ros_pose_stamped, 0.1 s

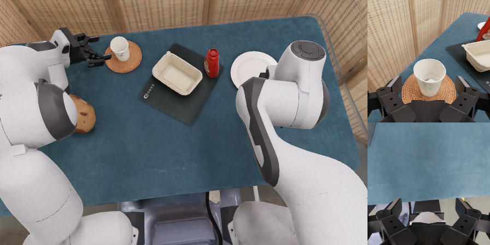R 296 -268 243, -18 1 -98, -3 -100 0, 85. L 665 268 125, 48 -72 -50, -83 -56 1, 85. Camera 51 -2 1077, 30 -2 -95, -5 -100 0
right_pose: {position: {x: 0.2960, y: -0.2680, z: 0.2426}, orientation: {x: -0.996, y: 0.016, z: 0.092, w: 0.003}}
right_gripper: {position: 0.0850}
left_pose: {position: {x: 0.6653, y: 0.2676, z: 0.1254}, orientation: {x: 0.765, y: -0.406, z: 0.438, w: 0.240}}
left_gripper: {position: 0.0850}

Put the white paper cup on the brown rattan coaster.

finished: true
